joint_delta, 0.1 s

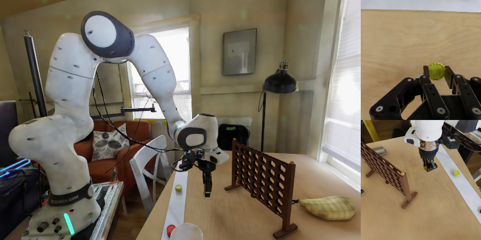R joints -9 22 10 -136 -9 157 24, 500 26 54, -1 1 -100, 24 97 0, 31. Camera 309 -522 492, 16 97 -19, 98 -17 -5

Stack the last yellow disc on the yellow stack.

R576428512379491552612469
